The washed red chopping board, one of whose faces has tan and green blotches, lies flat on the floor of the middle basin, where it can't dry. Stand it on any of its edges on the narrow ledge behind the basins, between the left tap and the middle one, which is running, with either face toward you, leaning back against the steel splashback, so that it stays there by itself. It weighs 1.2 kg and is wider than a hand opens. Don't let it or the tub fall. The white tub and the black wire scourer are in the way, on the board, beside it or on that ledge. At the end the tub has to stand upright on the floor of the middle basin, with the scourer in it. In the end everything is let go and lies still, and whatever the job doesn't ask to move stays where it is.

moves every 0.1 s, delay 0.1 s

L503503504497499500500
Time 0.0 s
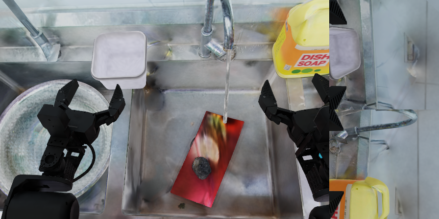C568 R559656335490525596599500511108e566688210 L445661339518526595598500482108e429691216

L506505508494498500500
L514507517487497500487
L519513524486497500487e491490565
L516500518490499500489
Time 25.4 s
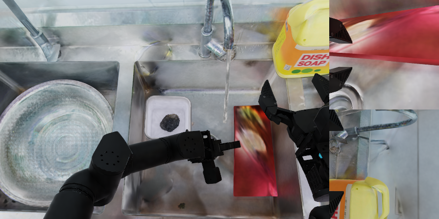C568 R559656335490525596599500511108e566688210 L543772319563574526423564503047e450665273

L511501497
L512498495e505505495
L512494495
L511490495
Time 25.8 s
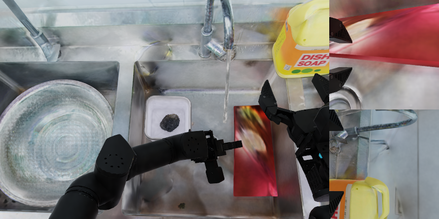C568 R559656335490525596599500511108e566688210 L544773319561575527422563503048e452666272

L512487495
L512483495500501497500
L513480496500501497500
L514474496500501495500
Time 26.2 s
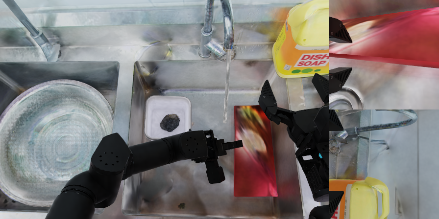C568 R559656335490525596599500511108e566688210 L544770319560575527422562502048e448665273

L514469496500501494500
L517465496500501492500
L520462496500502491500e484499502
L524460495500502491500e487500501
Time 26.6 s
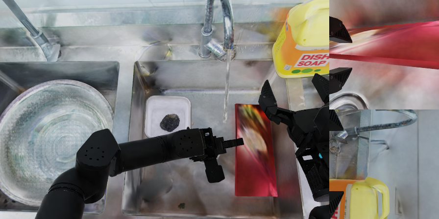C568 R559656335490525596599500511108e566688210 L544761319564572527425566503049e442663276

L527458495499501490500
L531460494500501490500
L532462494500502492500
L533467494500502494500
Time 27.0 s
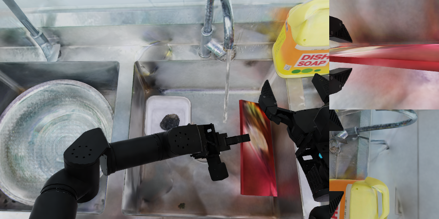C568 R559656335490525596599500511108e566688210 L548752319568568527429570502051e438663276

L500500500500500500507
L500500500
L492508500
L504497499
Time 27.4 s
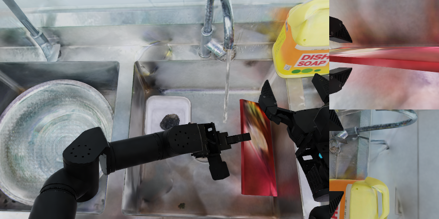C568 R559656335490525596599500511108e566688210 L548751320568569527429570501049e438663276

L506495498
L506495498
L519483494500502495500
L532472490500503492500
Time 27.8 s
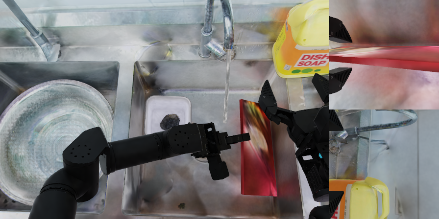C568 R559656335490525596599500511108e566688210 L548751320568568527429570501049e438662276

L534471490500503494500
L529477492
L517496495500501504490
L509511496500500508490
